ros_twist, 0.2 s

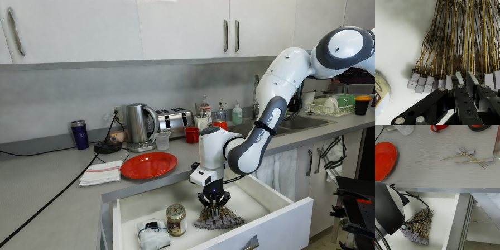R 615 150 -131, 0 -2 -100, -89 -46 1, 11. Camera 368 707 383, 51 -83 -24, -86 -51 -7

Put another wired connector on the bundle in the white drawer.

twist: {linear: {x: -0.001, y: -0.001, z: -0.001}, angular: {x: 0.00, y: 0.00, z: 0.00}}
gripper: {position: 0.000}
